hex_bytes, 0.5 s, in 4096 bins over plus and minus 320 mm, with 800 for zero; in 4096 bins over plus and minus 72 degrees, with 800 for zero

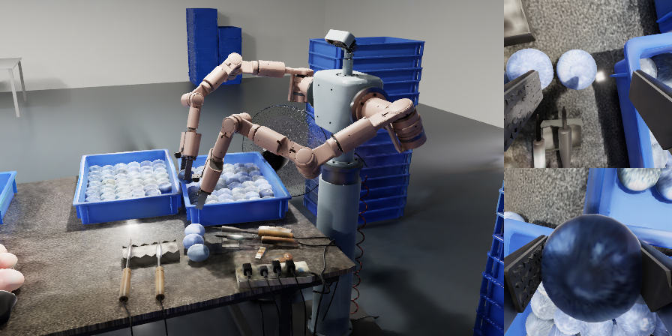R -280 697 1808, -16 92 -35, -40 26 88, 60. L -191 700 1579, -36 92 16, -2 -18 98, 73. Camera 864, 0 34 94, 100 0 0

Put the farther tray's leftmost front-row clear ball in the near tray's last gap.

4655F87EB89274963F4FE8008008008008008001C6
